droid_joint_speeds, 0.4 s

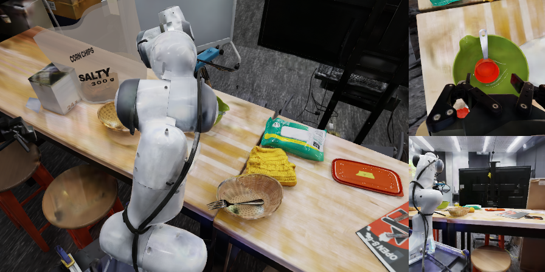R joints 29 24 20 -85 -27 94 -45, 503 377 121, 9 -37 -92, -99 -14 -4, 82. Camera -107 -268 828, 49 49 -72, 72 -69 2

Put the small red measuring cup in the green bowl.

[0.03, 0.16, -0.12, 0.23, 0.41, 0.14, 0.26, 0.07]
